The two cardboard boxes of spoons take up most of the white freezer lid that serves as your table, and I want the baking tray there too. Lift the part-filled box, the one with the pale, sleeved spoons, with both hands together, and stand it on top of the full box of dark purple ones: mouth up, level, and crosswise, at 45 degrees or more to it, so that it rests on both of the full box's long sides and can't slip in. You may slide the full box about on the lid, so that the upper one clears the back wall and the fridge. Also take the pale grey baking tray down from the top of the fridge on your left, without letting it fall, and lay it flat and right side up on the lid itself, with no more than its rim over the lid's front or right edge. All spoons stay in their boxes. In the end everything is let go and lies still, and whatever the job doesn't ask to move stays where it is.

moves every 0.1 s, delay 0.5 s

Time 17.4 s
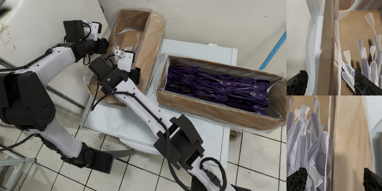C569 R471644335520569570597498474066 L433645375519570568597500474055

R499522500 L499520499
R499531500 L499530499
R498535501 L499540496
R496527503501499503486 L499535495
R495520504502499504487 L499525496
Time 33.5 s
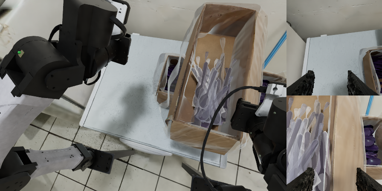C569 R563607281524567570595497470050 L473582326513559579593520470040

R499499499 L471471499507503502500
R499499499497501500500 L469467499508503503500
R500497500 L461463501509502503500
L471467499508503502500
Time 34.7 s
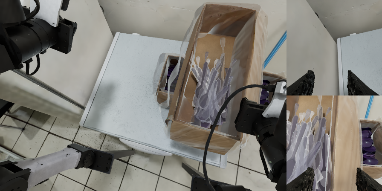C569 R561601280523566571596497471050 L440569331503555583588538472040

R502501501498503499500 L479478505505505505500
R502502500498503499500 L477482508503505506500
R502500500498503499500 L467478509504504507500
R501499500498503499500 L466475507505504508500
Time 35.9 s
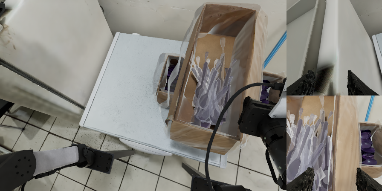C569 R561595279522566572596498472050 L406551332493546588578558476040

R503503501498503499500 L491491509507504504500
R503503501498503499500 L491490508508504504500
R503503501498503499500 L492490508508504504500
R503503502498503499500 L492487506509503504500
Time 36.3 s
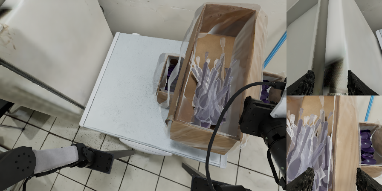C569 R561595278522567571596498472050 L400552332493546588574562474040

R503503502498503499500 L493484504510503504500
R503502501499503499500 L496483503509503503500
R503502501 L499481501509503503500
R502502500 L502481500508503502500
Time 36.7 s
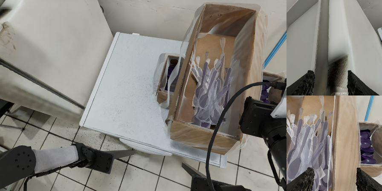C569 R561594278522567571596498472050 L397554333493547588572564472040

R502501500 L502481500508502502500
L501482500508501501500
L501481500508501501500
R500502500 L501483500507501501500
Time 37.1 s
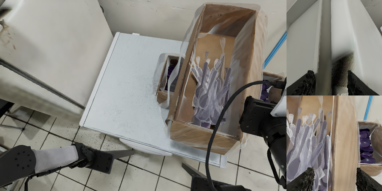C569 R561595279523568570596498471050 L395555334494545589570565472040

R500502501 L501487499506501501500
R500502501 L501491498504500500500
R500502500 L501495499
hold
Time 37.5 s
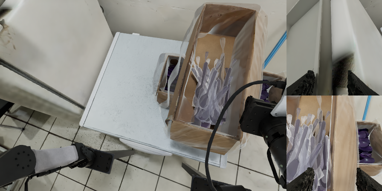C569 R561594279524567570595497469050 L395553334494543590569567472040

L499505502
L499506502
L499505502
L499505502
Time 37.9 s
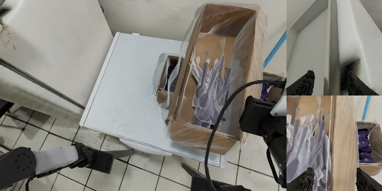C569 R561595279525567570595497469050 L395549334495538593568570476040

L499504502
L499504502
L499504502
L499504502
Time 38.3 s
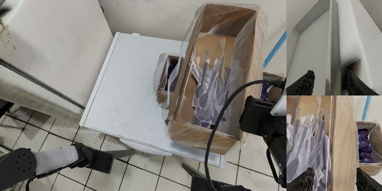C569 R561595279525567570595497469050 L395549334495538592568569476040

L499504501
L499503501
L499503501
L499502501
L499502501
L499502501
hold
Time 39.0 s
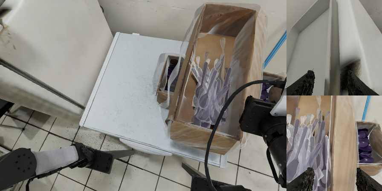C569 R561595279525567570595497469050 L395549334495538592569569476040

hold
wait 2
L497504502497498500500
L493508505495496499500
L490510509493494498500
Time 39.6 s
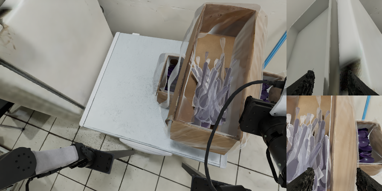C569 R561595279525568569595497469050 L395550334495539592569568475040

L488512509491493498500
L490512508491492498500
L491512507491492498500
L494511503493494498500
L495508502496496499500
L497507500
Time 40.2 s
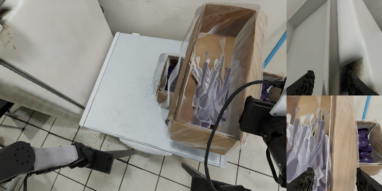C569 R561595279525568569595497469050 L392553337492544589571565474040

L497505501
L497505501499499500460
L497504501499499500460
L498502500500499500481
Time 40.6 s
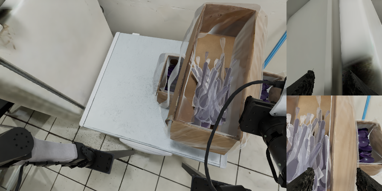C569 R561595279525568569595497469050 L390556340489551586574562473040

L500505499499500500488
L501505499499500500488
L501505500499500500488
L503501498500501498490
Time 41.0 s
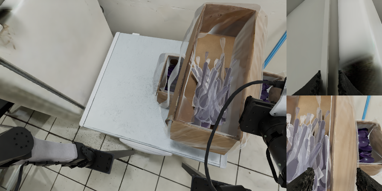C569 R561595279525568569595497469050 L389557340488551585574562474017

L506498496501501495490
L511492493503503492490
L517486490505504488490
L521482489506506487490
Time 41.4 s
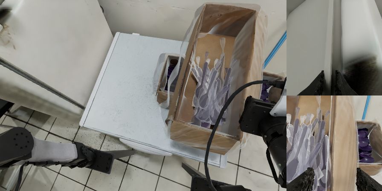C569 R561595279525568569595497469050 L389557340487550585574562475014

L523479488507506488490
L519480491507506490490
L516480493507505493490
L514481494507504495490
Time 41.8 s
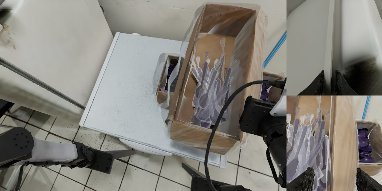C569 R561595279525568569595497469050 L389557340488550585576560475013

L512481495507504496490
L511481496507504497490
L511481496508504497490
L510482497507504498490
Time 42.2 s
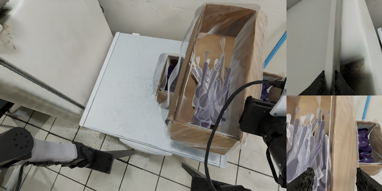C569 R561595279525568569595497469050 L392556338494551586580554474012

L508483498507503499490
L506484498506502501490
L504485498506502502490
L502486499506501503490
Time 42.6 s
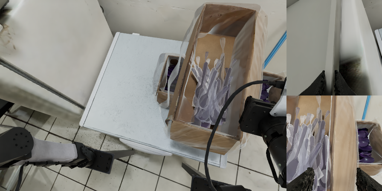C569 R561595279525568569595497469050 L392556338495551586581552474012

L500487499505501504490
L499488499505500505490
L497490501504499505490
L496491501504499505490
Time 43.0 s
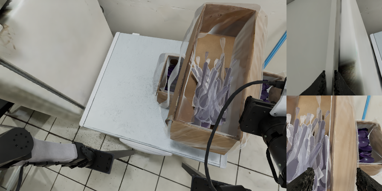C569 R561595279525568569595497469050 L394555338499550586583548473011

L495492502504499505490
L494493502503499505490
L495493503503499505490
L495495503502499505490
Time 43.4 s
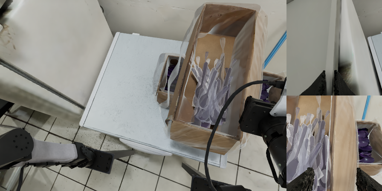C569 R561595279525568569595497469050 L396554337501549587584547472011

L495496503502499504490
L496497502501499503490
L497499501
hold
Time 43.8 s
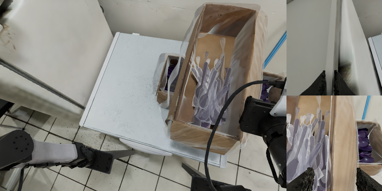C569 R561595279525568569595497469050 L396553337501548588583548473011

hold
hold
hold
L507496497500500504490
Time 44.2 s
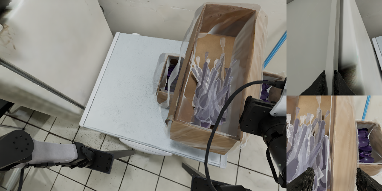C569 R561595279525568569595497469050 L395552337499546589582551474011

L513490494501501509490
L525486488502501515490
L536482482504503519490
L534481479504503517490
L531490477503502515490
L527501482502499513490
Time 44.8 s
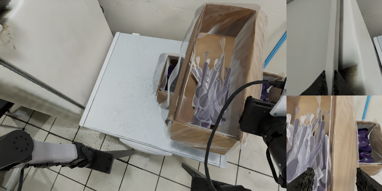C569 R561595279525568569595497469050 L395552337497547588580554475011

L528514486499497511490
L520515492497497508490
L518515494499497507490
L517516493500496506490
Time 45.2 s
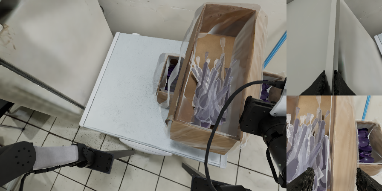C569 R561595279525568569595497469050 L408547333497543590569566471011

L521521488500495506490
L517514489500496504490
L517512491502495503490
L517514492502493502490
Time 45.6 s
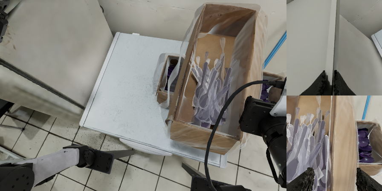C569 R561595279525568569595497469050 L421549327498541591559574467011

L520520490501492503490
L515517492500492502490
L512519492501491502490
L511522491501489503490
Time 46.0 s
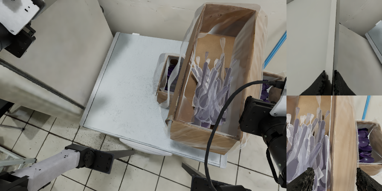C569 R561595279525568569595497469050 L430554323500543590552577463011

L515526487501489504490
L509521489501490503490
L508522490501489504490
L508525489501488505490
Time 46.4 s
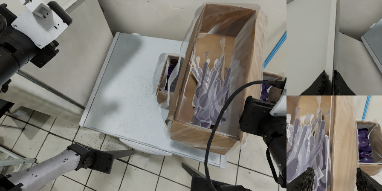C569 R561595279525568569595497469050 L441559319502542591547580462011

L510529486502487506490
L506525489501488506490
L503528489501487506490
L501531488502486507490
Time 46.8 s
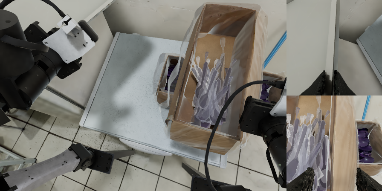C569 R561595279525568569595497469050 L452565315504541591543581462011

L504540486502486509490
L501536489501488510490
L500536489501487511490
L500538489503486512490
